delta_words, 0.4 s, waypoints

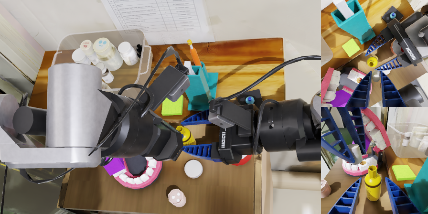R -149 700 300, -96 26 13, 14 0 99, 48. L -159 627 274, 22 93 29, 77 2 -64, 18. Camera 717, -25 85 46, 96 28 0

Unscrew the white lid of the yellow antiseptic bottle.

R right 38 up 20 near 7 tipaway 0 open 2 L right 3 down 16 near 49 cw 10 close 18
